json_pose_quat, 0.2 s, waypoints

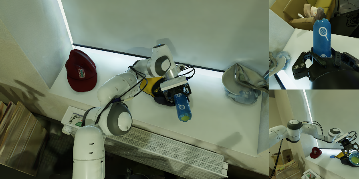R 540 -414 97, -59 -40 -70, -15 91 -40, 73. Camera 6 -155 1282, 46 0 -89, 0 -100 0
{"arm": {"position": [0.540, -0.414, 0.097], "rotation": [0.320, 0.005, -0.922, 0.218], "gripper": 0.073}}

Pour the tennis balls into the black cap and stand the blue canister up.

{"arm": {"position": [0.546, -0.434, 0.078], "rotation": [0.328, 0.026, -0.919, 0.217], "gripper": 0.034}}
